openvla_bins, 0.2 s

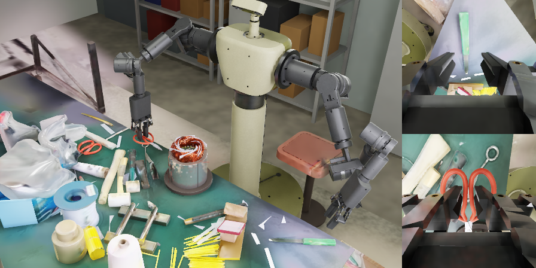R -257 6 2008, -1 83 56, 72 -38 58, 19. L 447 297 1578, -39 76 52, -8 54 -84, 42. Camera 1265, 0 -83 -56

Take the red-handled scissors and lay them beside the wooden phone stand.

128 128 128 128 128 128 0 128 122 124 128 128 128 142
